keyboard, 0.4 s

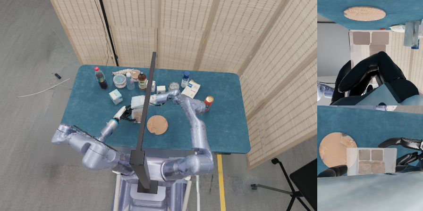R -116 1109 553, -1 97 -23, -100 -1 -1, 82, tips -15 81 130, -23 150 139, -27 79 87, -39 82 70, -56 79 65. L -144 1154 549, 98 18 1, -1 0 100, 74, tips 12 85 127, 27 148 140, 30 80 88, 41 82 68, 57 79 64. Camera 1295, 1 88 47, 100 -2 0

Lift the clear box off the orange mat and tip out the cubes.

R> r7 x8 L> x44
